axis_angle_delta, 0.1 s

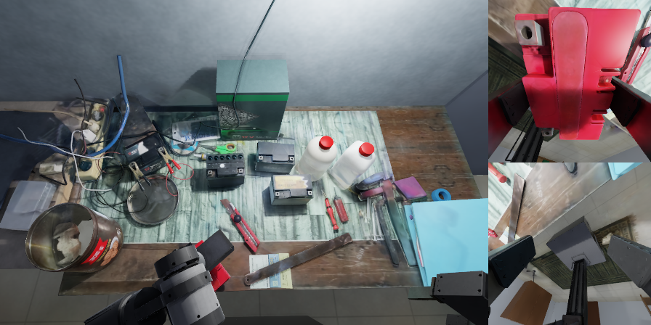R 337 -332 165, -5 25 -97, -56 -81 -18, 86. L 422 163 104, 0 1 -100, 64 -77 -1, 71. Camera 403 74 773, 41 -1 -91, -1 -100 1

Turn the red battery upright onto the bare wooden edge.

right position: 0.7 1.0 0.1; rotation: 0.35 0.18 -0.92 7.6
left position: 0.0 -0.1 0.0; rotation: 0.00 0.00 1.00 18.6; gripper: 2.9
